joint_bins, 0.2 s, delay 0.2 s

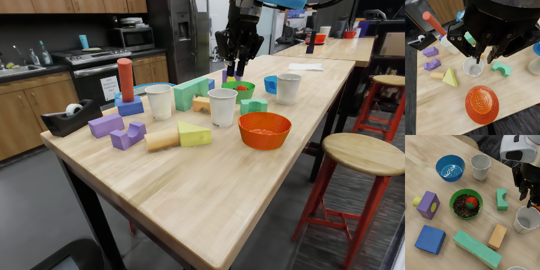R joints 3 -7 -6 -133 9 129 1, 499 -4 140, 2 15 -99, -18 -97 -15, 29. Camera 151 420 262, 66 -57 -49, -67 -74 -4

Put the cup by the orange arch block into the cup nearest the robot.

128 134 128 128 130 134 126 82
